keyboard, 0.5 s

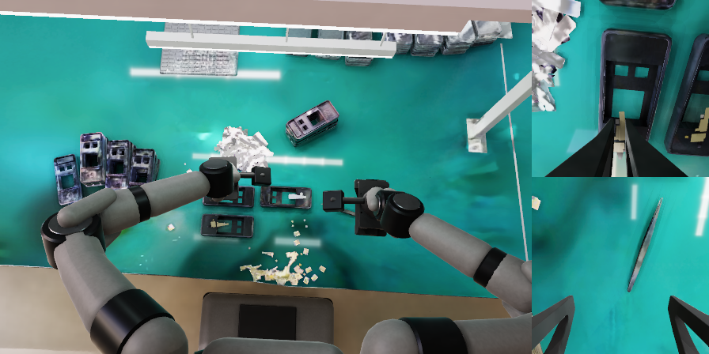R 226 1046 248, -8 100 0, 5 0 100, 75. L -90 1119 329, 0 100 1, 4 1 -100, 9. Camera 1169, 1 95 31, 100 -1 0

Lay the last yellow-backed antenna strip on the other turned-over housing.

L> a2 f10 s6 q2 x5
